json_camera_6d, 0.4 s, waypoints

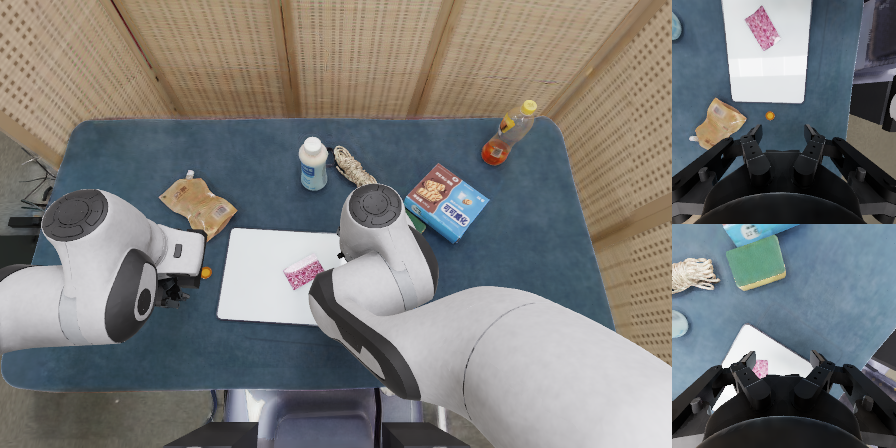R 49 87 783, -1 34 94, 51 81 -29, 85. L -293 102 713, -1 35 94, -3 94 -35, 66. Camera 877, 3 -36 -93
{"right": {"position": [0.049, 0.087, 0.783], "rotation": [0.858, -0.481, 0.179, 0.513, 0.808, -0.290], "gripper": 0.085}, "left": {"position": [-0.293, 0.102, 0.713], "rotation": [0.999, 0.032, 0.001, -0.029, 0.937, -0.347], "gripper": 0.066}}

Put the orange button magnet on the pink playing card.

{"right": {"position": [0.151, 0.103, 0.763], "rotation": [0.858, -0.472, 0.201, 0.512, 0.810, -0.285], "gripper": 0.085}, "left": {"position": [-0.309, 0.102, 0.835], "rotation": [0.994, 0.111, -0.017, -0.110, 0.925, -0.364], "gripper": 0.066}}
